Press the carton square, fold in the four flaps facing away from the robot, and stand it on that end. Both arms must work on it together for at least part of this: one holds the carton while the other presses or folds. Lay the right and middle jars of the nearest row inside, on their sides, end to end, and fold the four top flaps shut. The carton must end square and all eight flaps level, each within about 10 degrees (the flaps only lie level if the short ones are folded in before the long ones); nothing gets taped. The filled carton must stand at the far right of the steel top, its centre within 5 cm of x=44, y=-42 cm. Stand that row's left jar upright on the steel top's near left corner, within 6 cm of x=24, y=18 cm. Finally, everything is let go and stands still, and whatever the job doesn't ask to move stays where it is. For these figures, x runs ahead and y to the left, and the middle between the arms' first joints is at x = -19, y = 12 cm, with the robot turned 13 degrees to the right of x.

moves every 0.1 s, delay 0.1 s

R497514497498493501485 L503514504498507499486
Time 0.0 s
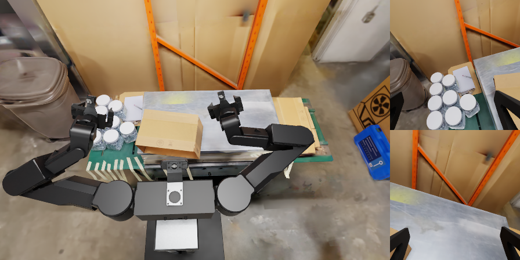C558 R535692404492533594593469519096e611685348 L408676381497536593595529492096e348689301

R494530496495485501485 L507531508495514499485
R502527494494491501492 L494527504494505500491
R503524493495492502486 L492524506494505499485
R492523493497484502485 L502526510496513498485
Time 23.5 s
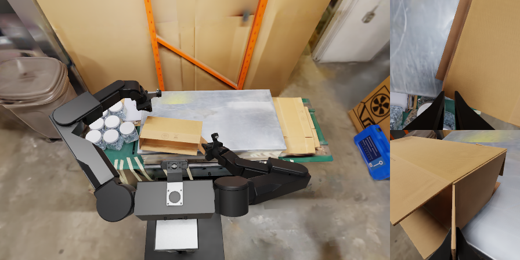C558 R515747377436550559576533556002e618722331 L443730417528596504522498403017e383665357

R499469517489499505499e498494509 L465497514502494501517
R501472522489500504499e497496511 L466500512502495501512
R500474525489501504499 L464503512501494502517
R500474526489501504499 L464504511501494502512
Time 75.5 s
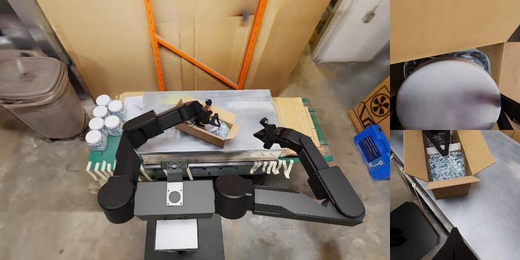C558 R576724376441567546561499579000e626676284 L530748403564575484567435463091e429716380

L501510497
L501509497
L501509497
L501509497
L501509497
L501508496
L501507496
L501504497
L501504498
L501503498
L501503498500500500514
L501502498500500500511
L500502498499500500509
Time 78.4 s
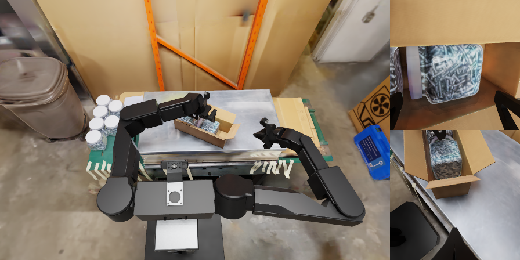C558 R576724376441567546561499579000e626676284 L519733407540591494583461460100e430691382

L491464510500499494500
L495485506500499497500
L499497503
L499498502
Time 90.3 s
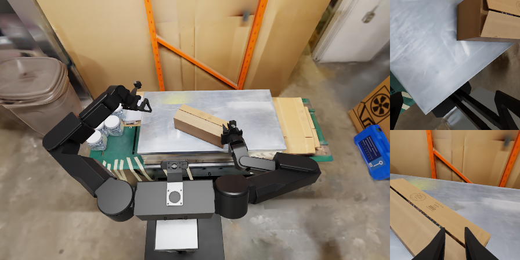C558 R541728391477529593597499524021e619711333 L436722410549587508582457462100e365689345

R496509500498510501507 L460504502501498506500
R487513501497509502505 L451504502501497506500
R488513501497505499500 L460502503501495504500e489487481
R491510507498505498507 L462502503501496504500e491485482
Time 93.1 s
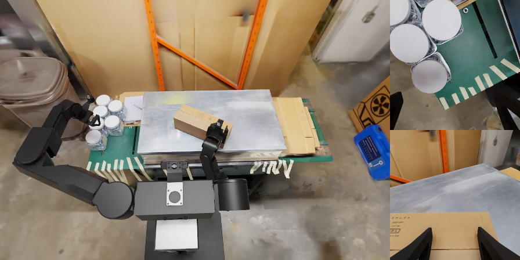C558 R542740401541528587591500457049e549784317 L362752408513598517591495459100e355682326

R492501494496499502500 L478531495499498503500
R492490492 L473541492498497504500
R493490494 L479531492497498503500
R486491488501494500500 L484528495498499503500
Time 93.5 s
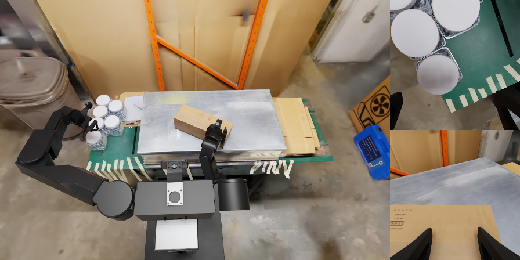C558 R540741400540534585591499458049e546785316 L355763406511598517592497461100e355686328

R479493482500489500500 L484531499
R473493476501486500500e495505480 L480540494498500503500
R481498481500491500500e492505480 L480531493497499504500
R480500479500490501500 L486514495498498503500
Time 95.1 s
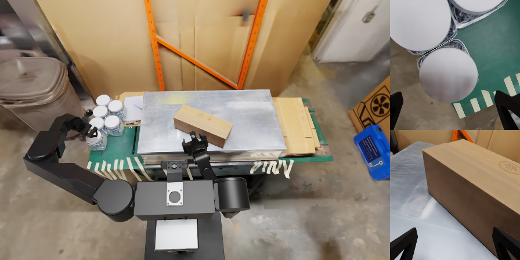C558 R497752388468541585591488540086e559784311 L350775406508598517592499461100e357690333

R481516507499490494506
R483515507499490495510
R480517505498486495509e515491518
R484517507498488494505e515490520
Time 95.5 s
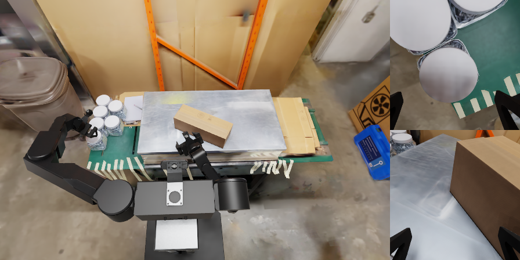C558 R489756390455545578582485556099e563781317 L350775406508598517592499461100e357690333

R489516508500489495500
R489515506499488498500
R494516506499489497500
R498511507500493497500
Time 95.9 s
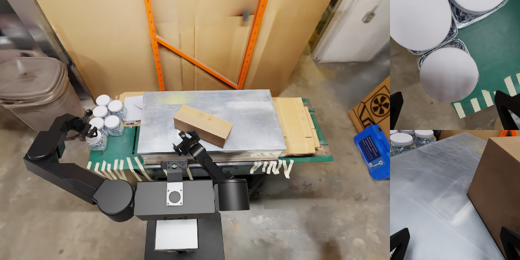C558 R484760391444545570571483568099e569778322 L350775406508598517592499461100e357690333

R499511506500494498500
R496511505500492499500
R499513506499492498500
R500512507499493498500
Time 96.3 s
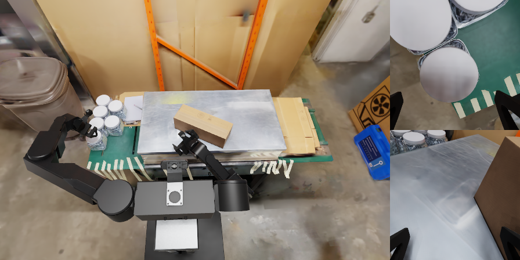C558 R483763392436545562562483576099e573775325 L350775406508598517592499461100e357690333

R500511507500494498500
R500508505500497498500e509493508
R501507503e506495506
R499505500
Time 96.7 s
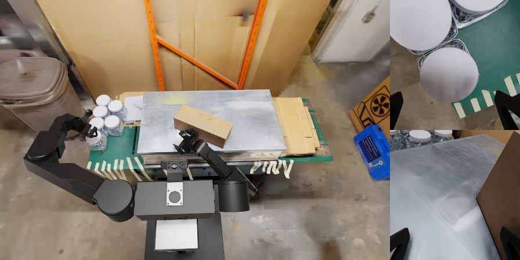C558 R483764394435546560560482578099e576773327 L350775406508598517592499461100e357690333

R498505499
R499505500
R499505500
R500504501
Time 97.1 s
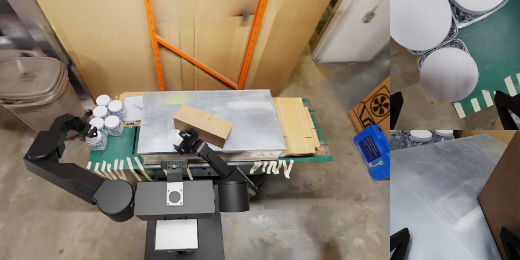C558 R483765394435546560559482579099e576773328 L350775406508598517592499461100e357690333

hold
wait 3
R503501504500501499500
R505502508500502499500
R507504513500504499500
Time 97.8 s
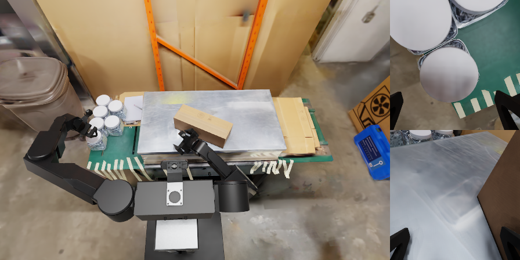C558 R483765395435547560559481578099e576772328 L350775406508598517592499461100e357690333

R508506515499505499500
R511507517499506499500
R515509521498507499500
R521510525498509498500
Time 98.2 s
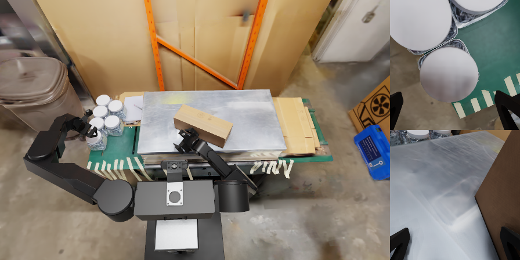C558 R483765396436546561560482578099e576772329 L350775406508598517592499461100e357690333

R525511528498511498500
R528510532498511498500
R532509535498512498500
R535508537498513498500
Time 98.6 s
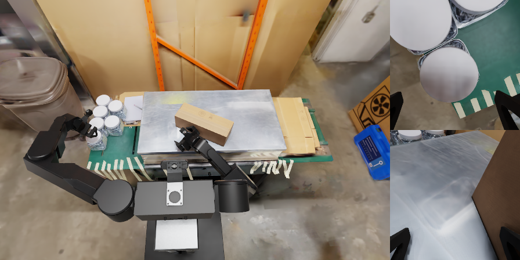C558 R486765402439546564564482575098e576771330 L350775406508598517592499461100e357690333

R536508536498512498500e509492507
R535507534498512498500e510491508
R537508535498512497500
R536508533498511497500
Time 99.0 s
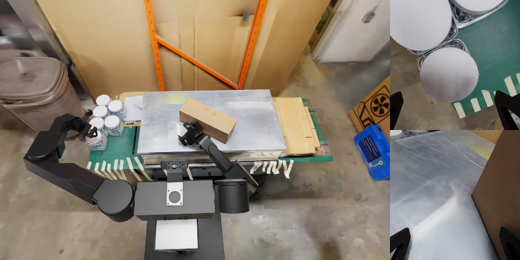C558 R491766410444547569570482569098e577770333 L350775406508598517592499461100e357690333

R536507532498511498500
R539506532499510498500
R541506531499510498500
R543506530499509498500
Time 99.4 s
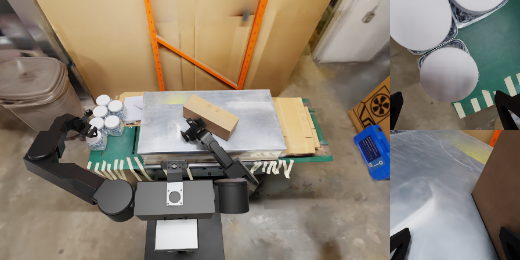C558 R495766417447547571572482567098e579768335 L350775406508598517592499461100e357690333

R543505529498508498500
R544505529498508497500
R544504528499508497500
R543504528499508498500
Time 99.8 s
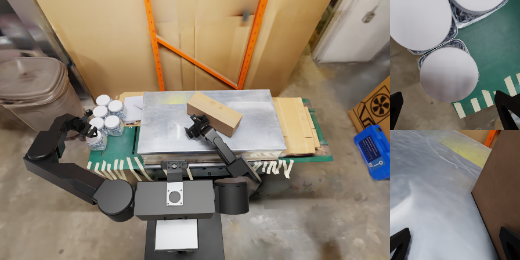C558 R502766423447547571573482566098e582764337 L350775406508598517592499461100e357690333

R544503527499508499500
R544503528499508499500
R544504528499508498500e516485505
R545503528499508498500e517484505
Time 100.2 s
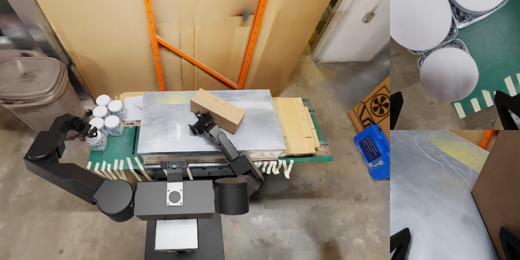C558 R507766428447547571573483566098e585761339 L350775406508598517592499461100e357690333

R545503527499507497500
R541504525499507497500
R537504524499507498500
R536503520499507499500
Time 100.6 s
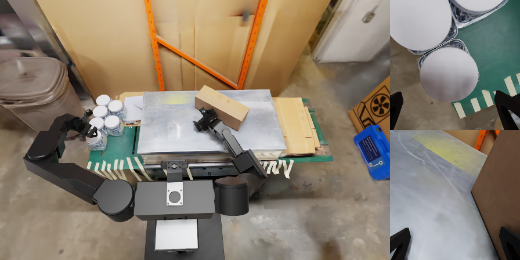C558 R513766434448547571573481566098e588758341 L350775406508598517592499461100e357690333

R532502515498507499500
R531503515499507499500
R531503516499507499500
R533504518499507498500
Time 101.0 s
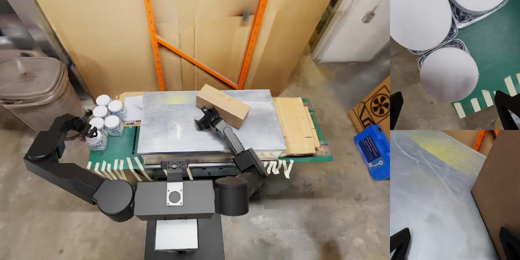C558 R514766435447547571573482566098e588756342 L350775406508598517592499461100e357690333

R534503518499507499500
R534503516499507499500
R533502514498507499500
R531502512498508499500
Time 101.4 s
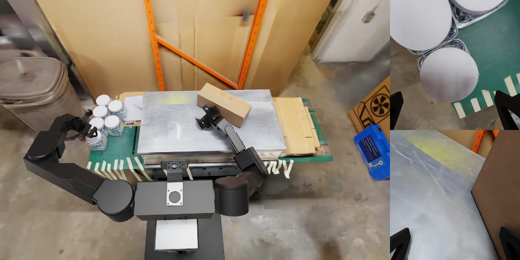C558 R516766437447547570572482567098e589755343 L350775406508598517592499461100e357690333

R531502512499508498500
R530502512499508498500
R529503513499508498500
R529503513499508498500
R528503513499507498500
R500500500500500500500
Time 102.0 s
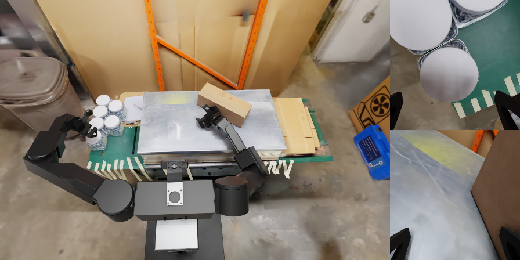C558 R517766438447548570573482566098e589755343 L350775406508598517592499461100e357690333

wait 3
R502500501
hold
R502500501
R502499501
R502499501
R502498501
R501498501
R501498501
R506499503500502500500
R510500506
R515501508500504500500
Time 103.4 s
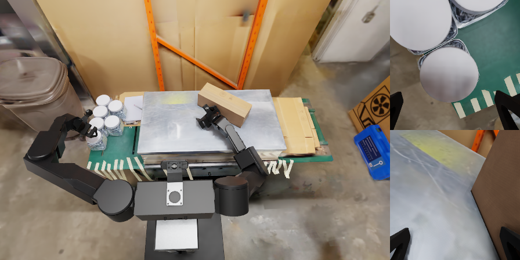C558 R517766438447548570573482567098e589755343 L350775406508598517592499461100e357690333

R521504509500506499500
R526505513500507499500
R532507515499508499500
R536506519498508499500
